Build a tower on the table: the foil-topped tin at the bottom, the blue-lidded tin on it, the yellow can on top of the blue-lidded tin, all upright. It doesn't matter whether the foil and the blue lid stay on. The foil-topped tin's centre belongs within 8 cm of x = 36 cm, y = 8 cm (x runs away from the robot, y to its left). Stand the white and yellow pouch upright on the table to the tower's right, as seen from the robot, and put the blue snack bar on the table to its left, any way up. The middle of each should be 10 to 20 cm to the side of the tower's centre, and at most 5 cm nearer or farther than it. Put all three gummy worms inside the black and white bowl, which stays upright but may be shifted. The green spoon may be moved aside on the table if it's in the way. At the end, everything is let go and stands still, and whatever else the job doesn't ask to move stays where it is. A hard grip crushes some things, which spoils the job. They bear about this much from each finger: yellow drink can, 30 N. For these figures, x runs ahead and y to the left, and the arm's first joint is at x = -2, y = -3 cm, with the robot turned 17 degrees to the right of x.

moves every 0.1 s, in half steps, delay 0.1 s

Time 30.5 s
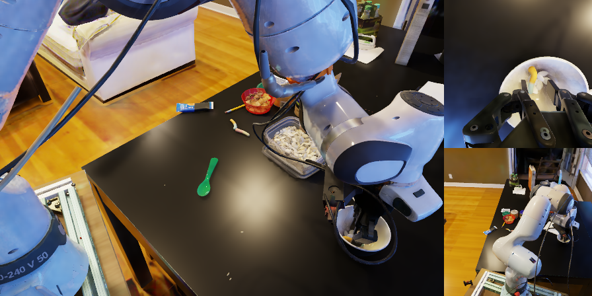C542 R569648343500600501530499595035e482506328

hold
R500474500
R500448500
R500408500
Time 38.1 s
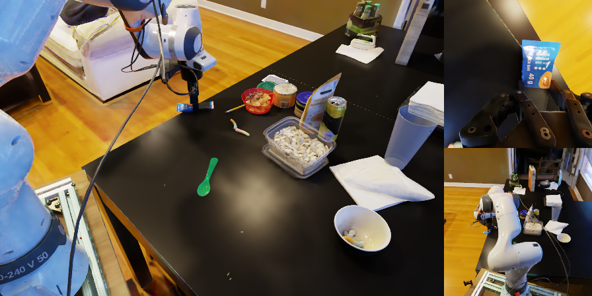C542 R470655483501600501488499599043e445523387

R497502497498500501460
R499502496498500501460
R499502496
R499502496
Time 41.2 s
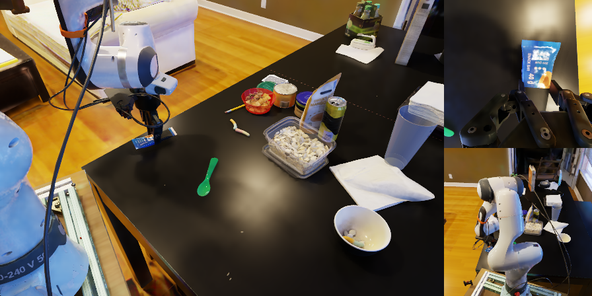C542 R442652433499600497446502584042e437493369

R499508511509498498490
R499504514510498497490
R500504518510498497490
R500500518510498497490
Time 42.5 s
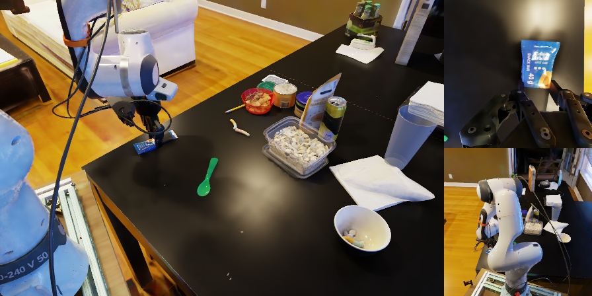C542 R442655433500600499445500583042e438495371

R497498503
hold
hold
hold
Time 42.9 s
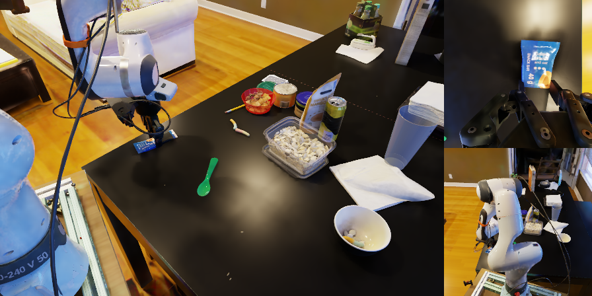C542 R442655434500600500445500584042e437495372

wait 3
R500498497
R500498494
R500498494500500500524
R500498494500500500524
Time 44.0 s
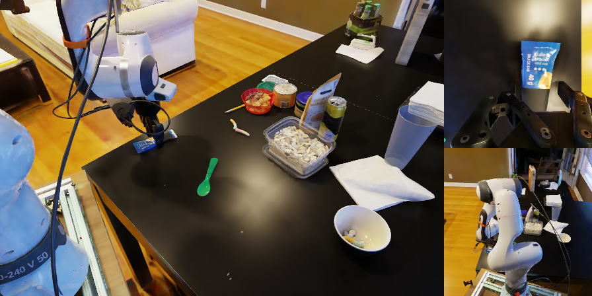C542 R442655434500600501445500584066e437495372

R502496496
R500496497
R500496497
R502496499
R502496499
R502496499
R502470499
R502446499
R526428506500484500500
R550418512498468501500
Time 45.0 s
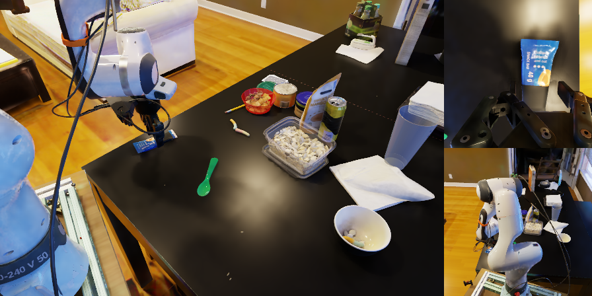C542 R442653435501600502445499583066e438494370

R596436523496444501500
R631458535496428501500
R648482547494416502469
R649498557495408504469
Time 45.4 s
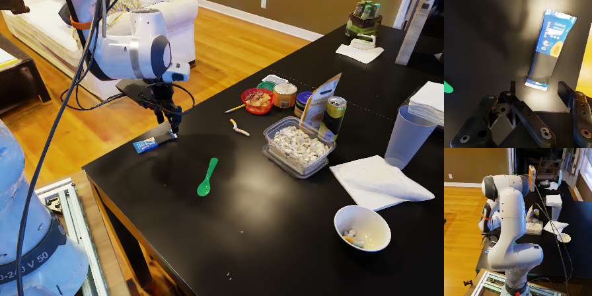C542 R457643438502600502425500566065e442490363

R637510561494404505471
R627518568495404507482
R628520572495406507492
R633520575497406508500
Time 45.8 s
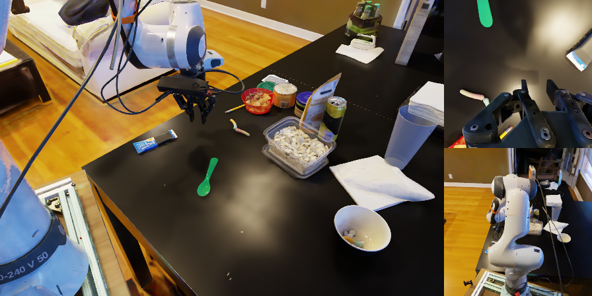C542 R479641443503600501403502525034e453495362

R625518572498420507500
R616518567498432507500
R584518555498450507500
R556518547498464507500
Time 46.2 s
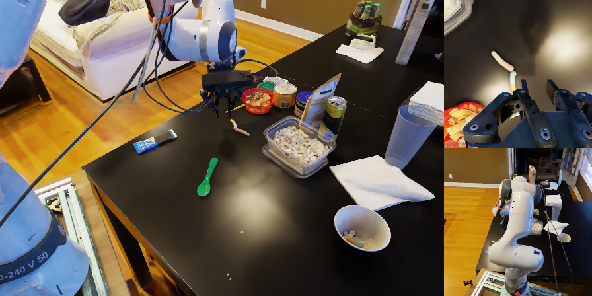C542 R499641450503600501401503487034e463504362

R527516535499478508500
R509514526499486508500
R503510519498492507500
R499508514498494507500
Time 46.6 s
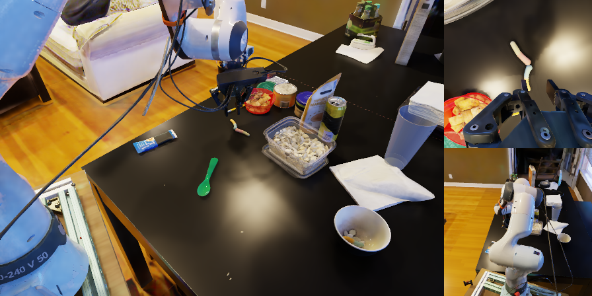C542 R504642454502600501403502476034e466509363

R499508511498494507500
R498508510500496506500
R499508508500496506500
R501506504
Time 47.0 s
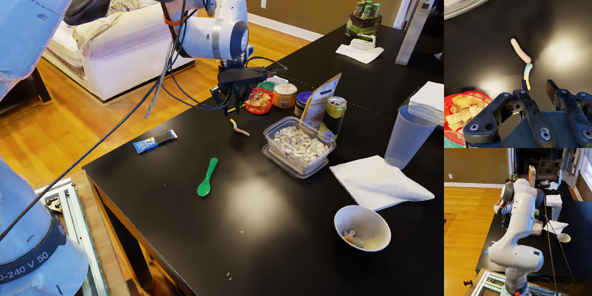C542 R504642455501600500403501474034e467510364

R501504504
hold
hold
R497498500
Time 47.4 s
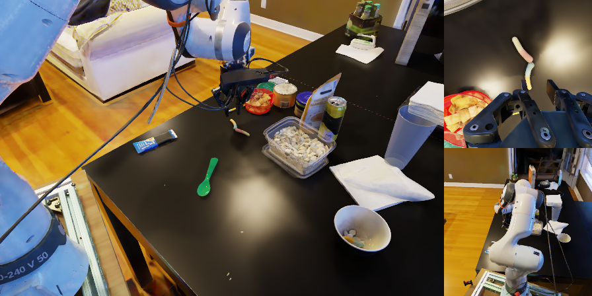C542 R504643456499600500404499473034e468512364

R496498498
R497498497
R497498497
R497498497
R497498497
R497498497
R497498497
R497498497
R497498497
R497498497
R499498496
R499498496
R500498497
R500496497
R500496497
R502496499
hold
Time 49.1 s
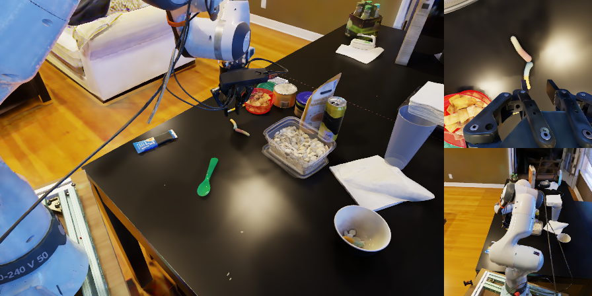C542 R504643456499600500404499474034e468512364

hold
hold
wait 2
R508520501
R515540503
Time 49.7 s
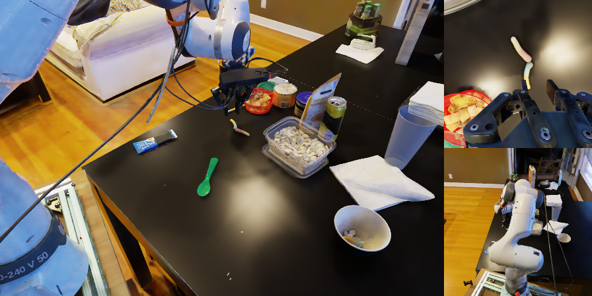C542 R504643455499600500404499474034e468512364

R515558505
R515572511
R511572519
R512568526
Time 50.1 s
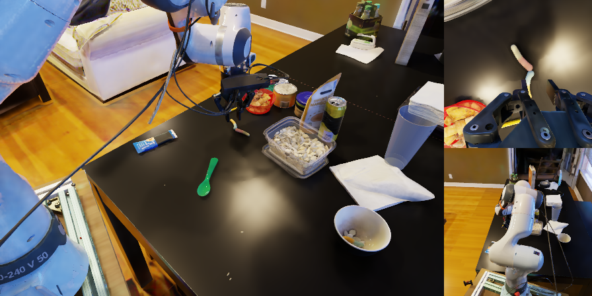C542 R505648452499600498403498474034e469513365

R513550528507500499500
R513536528506500498500
R514524525
R514518525
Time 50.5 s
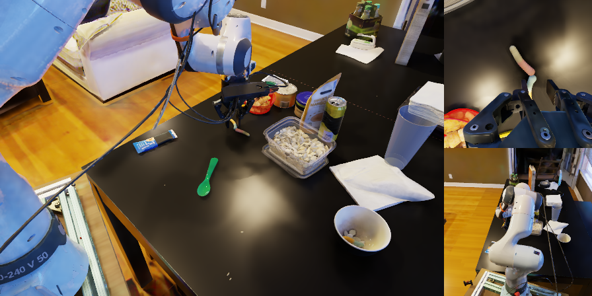C542 R505653453498600498403498474034e470517366

R511516525
R511518522
R508518519504498499465
R506516513503500500465
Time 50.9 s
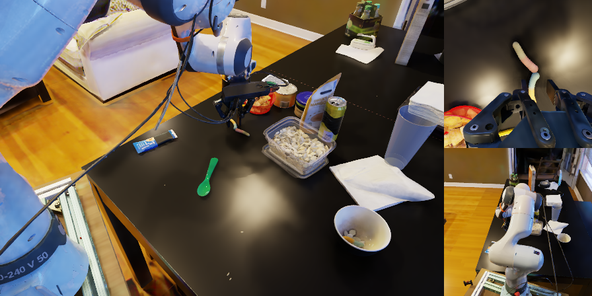C542 R506654454499600499403499474033e470518367

R505510509502500499468
R502502506500500500478
R500498503500500500486
R497498500500500500487
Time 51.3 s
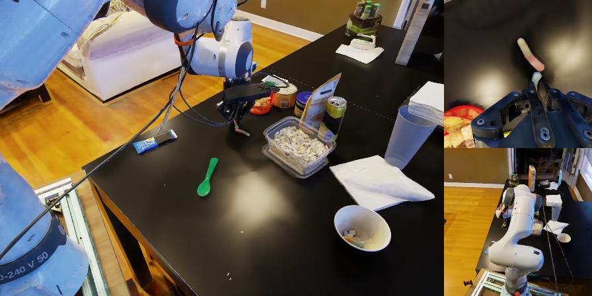C542 R507656456499600500404499474013e471520368

R496498498500500500487
R496498498500500500487
R496498498
R496498498
R496498498
R497498497
R497498497
R499498496
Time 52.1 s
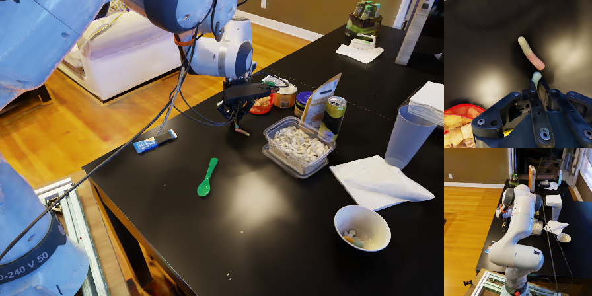C542 R507656456500600500404500473012e471521368

R499498496
R499498496
R499498496
R499498496
R499498496
R499498496
R499498496
R499498496
R499498496
R499498496
R499498496
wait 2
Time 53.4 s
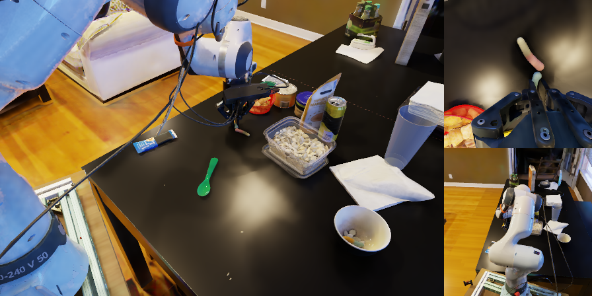C542 R506656456499600500404499474012e471520367

hold
hold
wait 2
R501474502
R502448499
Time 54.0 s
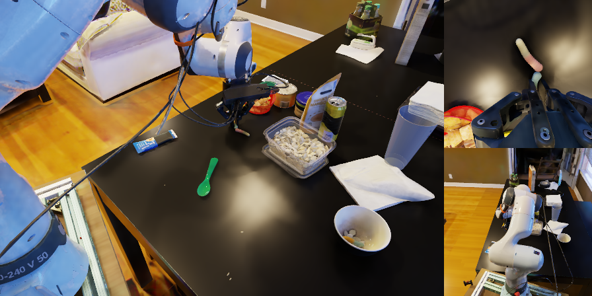C542 R506655456499600500404499473012e471519367

R498408483
R493374464
R485350436
R478338413
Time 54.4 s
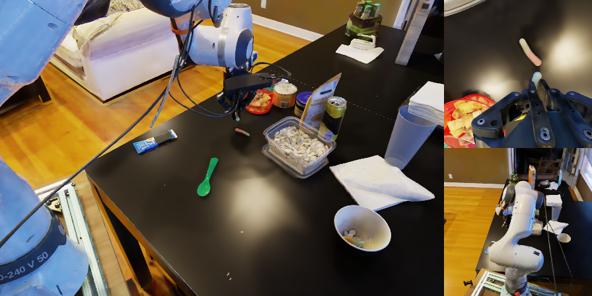C542 R507644455501600502403501474012e469512363

R474334399495500504490
R471336390495498504490
R470336389497496505490
R470336391498494504490
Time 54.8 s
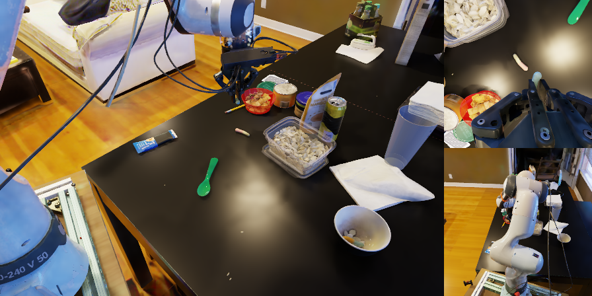C542 R506621443501600501403501476012e461494351

R471336393497494503490
R472336397498494501490
R475336397
R478338398501494502490
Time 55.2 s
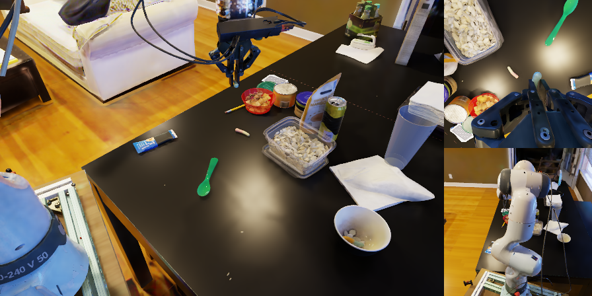C542 R504598428500600500403500476012e445479339

R489346389501494502490
R499354382501494502490
R517372372503492500490
R528386367504492502490
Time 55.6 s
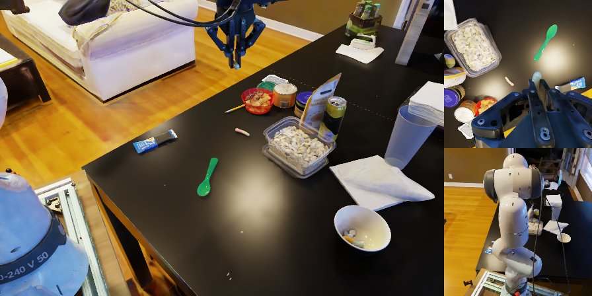C542 R505575407500600498403499477012e423471330

R542410361507492502490
R550428362508492503490
R560452364508492503490
R568468368508492503490
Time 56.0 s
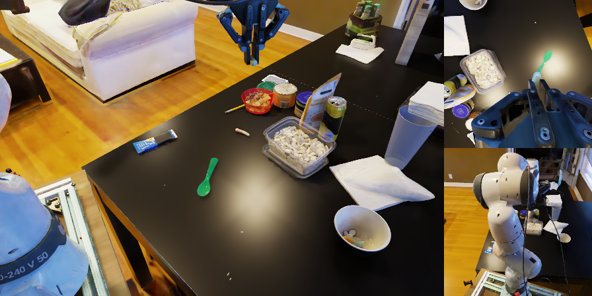C542 R512565386501600497403500478012e413470326

R575482372508490503490
R582490374507490505490
R593510381505490503490
R603528387504490502490
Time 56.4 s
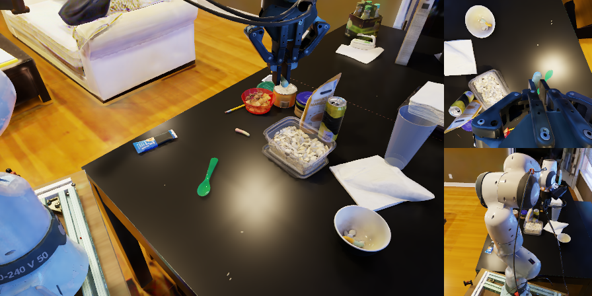C542 R523564362500600499402500478012e413470323

R617562412504490502490
R628590434506490500490
R631618472504488502490
R629638497504488502490
